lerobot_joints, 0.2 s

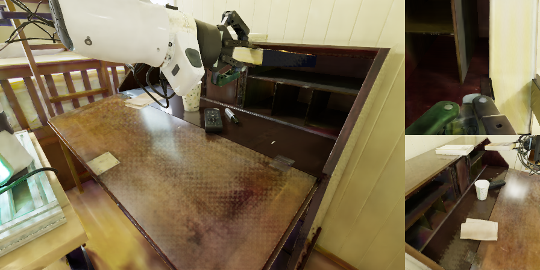R joints -37 3 -14 -140 127 126 -59, 488 -396 232, 97 -17 -20, 19 -4 98, 31. Camera 88 -655 286, 61 63 -48, 72 -70 0
{"j1.pos": -36.9, "j2.pos": 2.7, "j3.pos": -14.3, "j4.pos": -139.8, "j5.pos": 127.4, "j6.pos": 125.7, "j7.pos": -58.7, "grip.pos": 35}

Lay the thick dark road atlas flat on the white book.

{"j1.pos": -34.5, "j2.pos": -8.6, "j3.pos": -13.2, "j4.pos": -142.4, "j5.pos": 121.1, "j6.pos": 131.4, "j7.pos": -51.5, "grip.pos": 0}
